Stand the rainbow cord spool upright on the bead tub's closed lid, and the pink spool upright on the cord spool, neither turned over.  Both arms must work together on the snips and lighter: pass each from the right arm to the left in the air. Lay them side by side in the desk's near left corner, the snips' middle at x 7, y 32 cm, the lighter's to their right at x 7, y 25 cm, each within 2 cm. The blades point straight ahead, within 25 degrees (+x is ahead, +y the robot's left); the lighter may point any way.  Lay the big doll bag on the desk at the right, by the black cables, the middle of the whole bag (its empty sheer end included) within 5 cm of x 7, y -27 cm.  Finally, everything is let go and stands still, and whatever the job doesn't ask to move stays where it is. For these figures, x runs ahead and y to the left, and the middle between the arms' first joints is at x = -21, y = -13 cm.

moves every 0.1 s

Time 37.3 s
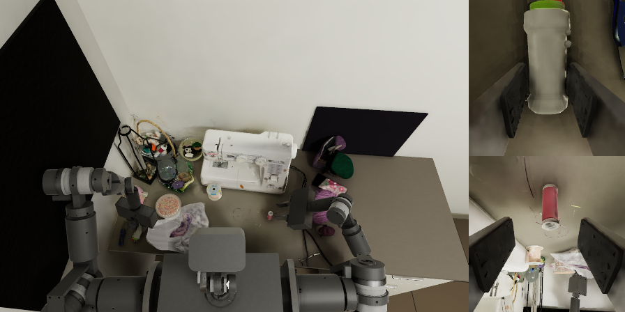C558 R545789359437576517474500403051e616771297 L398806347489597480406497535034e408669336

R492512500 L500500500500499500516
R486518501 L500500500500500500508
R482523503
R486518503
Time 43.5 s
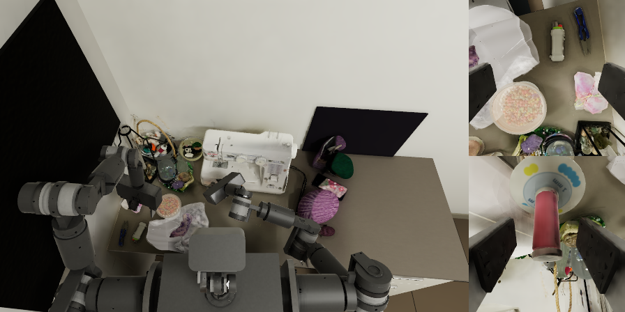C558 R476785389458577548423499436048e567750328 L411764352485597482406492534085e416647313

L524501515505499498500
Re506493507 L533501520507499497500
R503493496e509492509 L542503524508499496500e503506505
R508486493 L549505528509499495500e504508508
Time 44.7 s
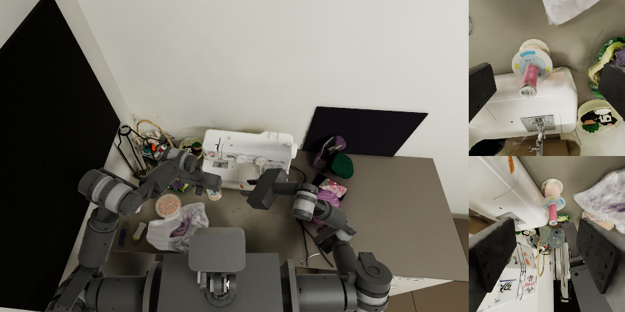C558 R514757371438571535450499413048e602752328 L471775382505598521403499526085e434663318

R553476478501484504500 L527511510505500497500e504514509
R554475479501484503500 L518507506503500498500e498509509
R554474479501484503500 L508503503
R554473479500484503500
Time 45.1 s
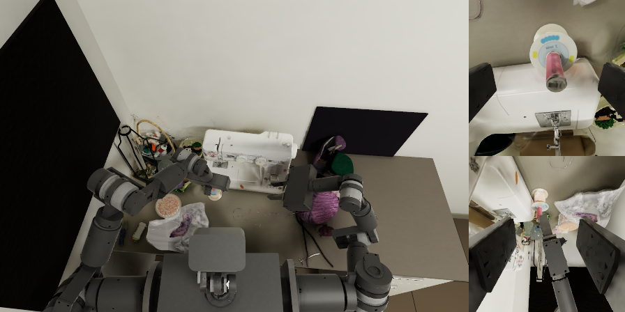C558 R535747363429567521471499404048e618751323 L478778384507597525403501526085e435667321

R548477481500486503500e522491495
R542479483501487503500e516491497 Le490501508
R529485487500491502500 Le488502509
R519489491500495501500
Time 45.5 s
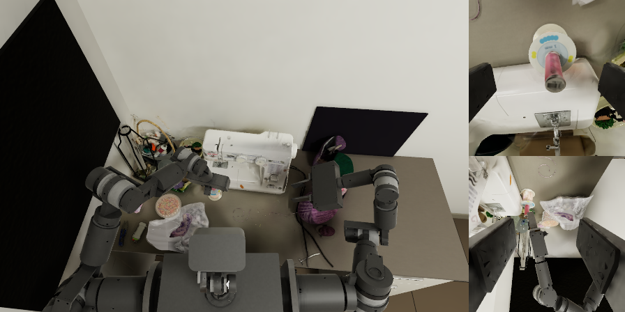C558 R553739357423564509488500401048e626748321 L477778384507597525404500526085e433667323

R509495495500497500500
R501498498
R499499498
R499499498
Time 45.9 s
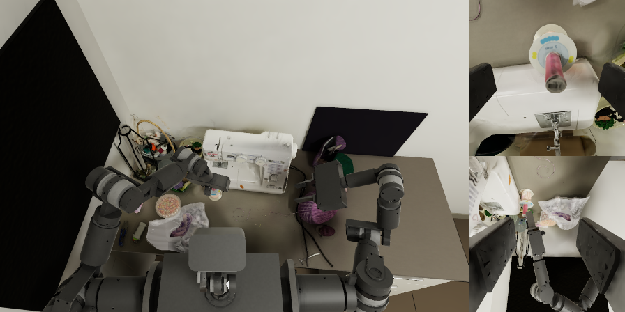C558 R556737356423563507491500400049e627747321 L477778384507597525404500526085e433667323

R499500498
R499500498
hold
hold
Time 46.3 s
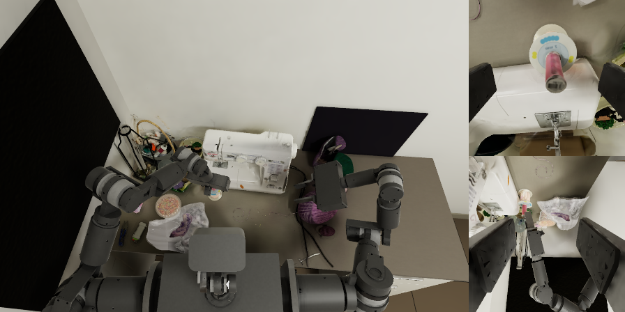C558 R556738356423564506491500400049e627747321 L477778384507597525404500526085e432668323

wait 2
L498507501
L496513502
L496524504
L497532506
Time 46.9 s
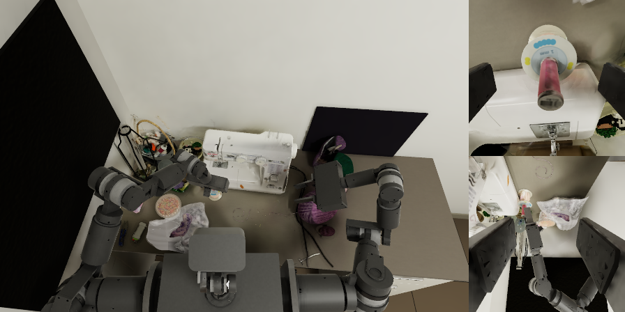C558 R556738356423564506491500400049e628747321 L476785386508597525403501526085e432671326

L499530506e496523516
L501526506e495523515
L501520505
L501516503
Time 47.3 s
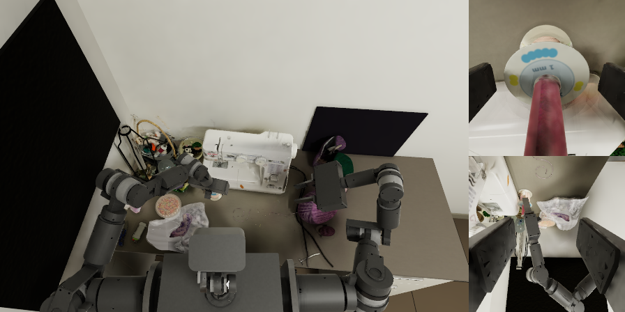C558 R556738356423564506491500400049e628747321 L476795388508597525403501526085e432679331

L501508501500500500462
L500502499500500500462
L500500500500500500484
L500500500500500500484
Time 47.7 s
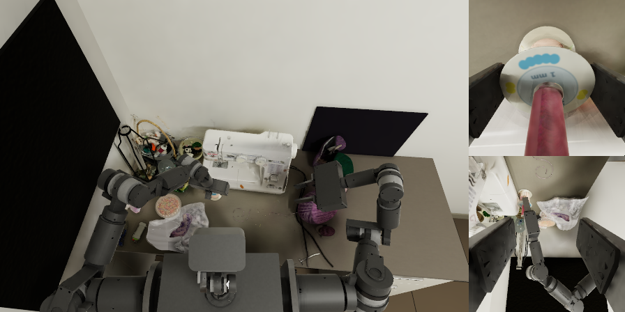C558 R556738356423564506491500400049e628747321 L476797388508597525403501526064e432680331

L500500500500500500484
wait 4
L500493498500497500490
L500487495500494500490
L500475492500490500490
L499465489500486500490
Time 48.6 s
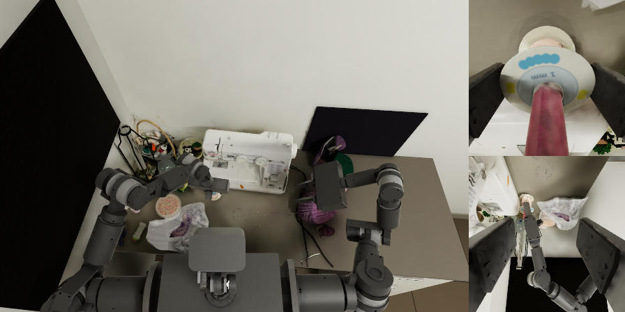C558 R556738356423564506491500400049e628747321 L476789385504597525401501513064e433674327

L491459486501481500490e497469482
L484457482501477500490e493467480
L471465483500476501490
L459476484500475501490
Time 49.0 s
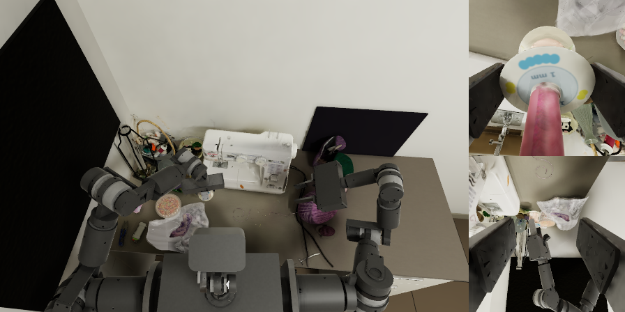C558 R556738356423564506491500400049e628747321 L466774377494597525403500477064e431661319

L453488486501477500490
L452496488501480500490e479481494
L451499489500480500490e477485498
L450500489500481500490
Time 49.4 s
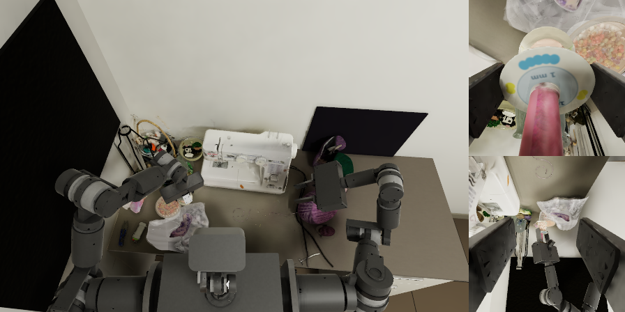C558 R556738356423564506491500400049e628747321 L444772371486597522415500447064e424653315

L455500490500483500490
L461500491500485500490
L473500494500489500490
L482500496500493500490
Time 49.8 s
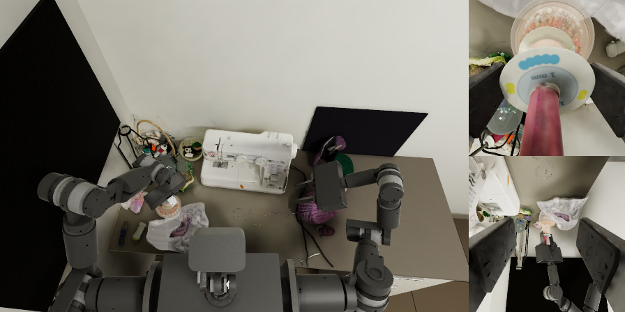C558 R556738356423564506491500400049e628747321 L430773368482597518428499431064e420649313

L492500498500496499490e490498502
Le492499503
hold
hold
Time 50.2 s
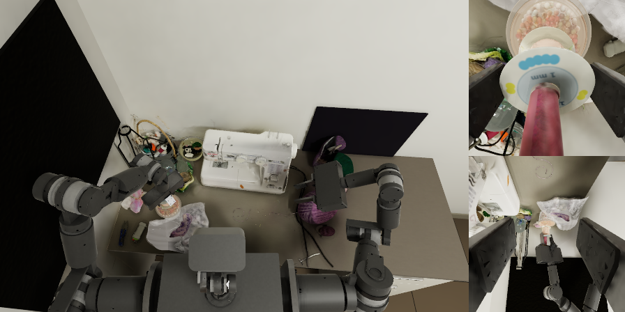C558 R556738356423564506491500400049e628747321 L428772368482597518429501429064e418649314

hold
L500506499
L499512498
L499513498
L500512499
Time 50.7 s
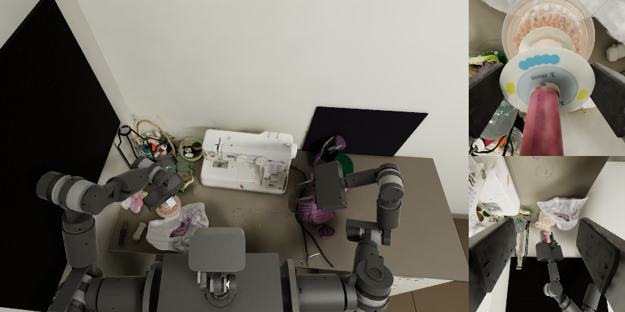C558 R556738356423564506491500400049e628747321 L428776367483597518430501429064e418650315

L500507500
Le496501503
Le495500502
hold
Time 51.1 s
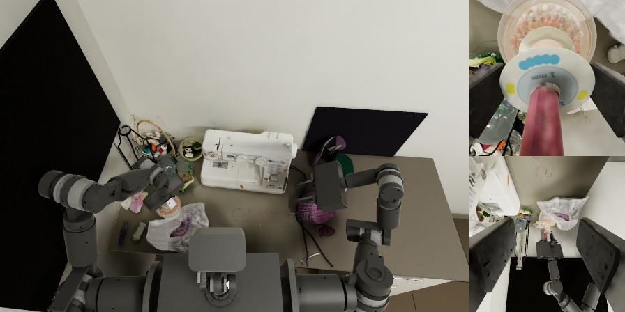C558 R556738356423564506491500400049e628747321 L428778367482597518429501429064e418651316

hold
hold
L500500500500500500522
L500500500500500500522
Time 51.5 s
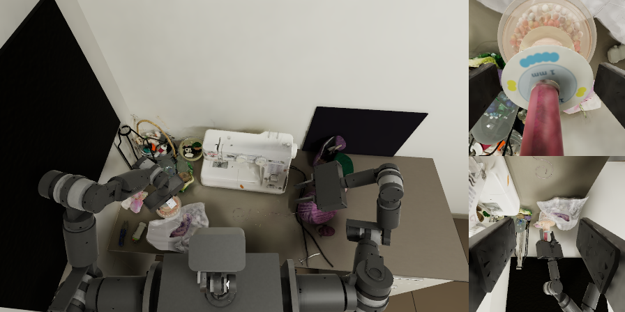C558 R556738356423564506491500400049e628747321 L428778367482597518429501429081e418651316

L500500500500500500508
hold
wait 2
L502492498
L503485497
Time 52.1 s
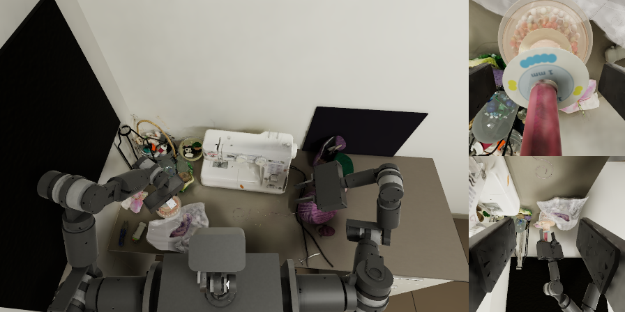C558 R556738356423564506491500400049e628747321 L429776366482597518429500429085e417650315

L505473496
L507462493
L514459489499503500500
L521459485497506499500
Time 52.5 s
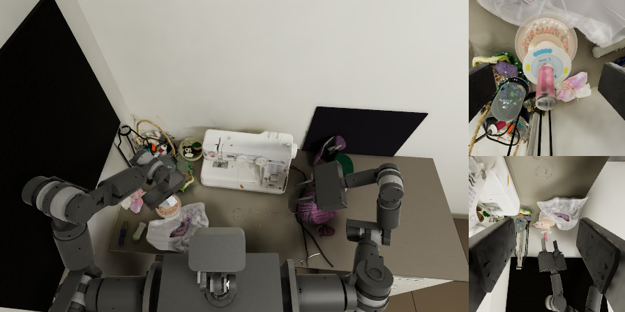C558 R556738356423564506491500400049e628747321 L433760362483597517427499432085e414645309

L526483484491514496500e479499507
L528506484485522494500e476513529
L527521483483524493500
L527529484483523493500
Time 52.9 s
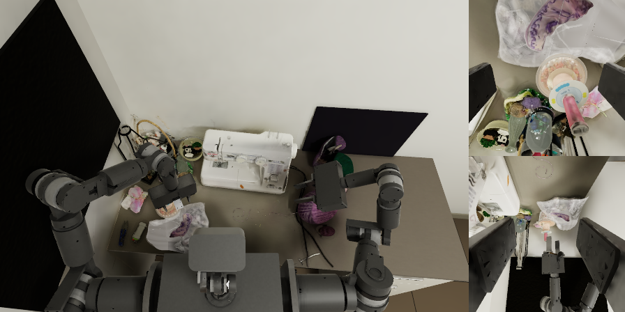C558 R556738356423564506491500400049e628747321 L445763356494600500409495460085e408650318

L527538483483523493500
L528545482483522493500
L523542484486519495500
L518536486488516496500
